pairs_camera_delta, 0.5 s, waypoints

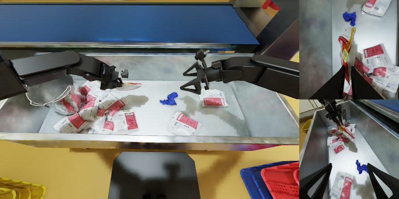R 150 -81 487, -80 14 58, 31 -74 60, 90. L -143 -73 558, 41 23 88, -2 97 -25, 13. Base. Camera 682, -1 -50 -87

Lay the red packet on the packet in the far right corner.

R: position x=-39 y=+1 z=+28 rotation rx=+7.6 ry=-13.1 rz=-4.9 grip=-1 | L: position x=+44 y=+3 z=-32 rotation rx=-10.7 ry=+6.5 rz=-2.6 grip=-13 | base forward=+0 left=+1 turn_left=+0.0
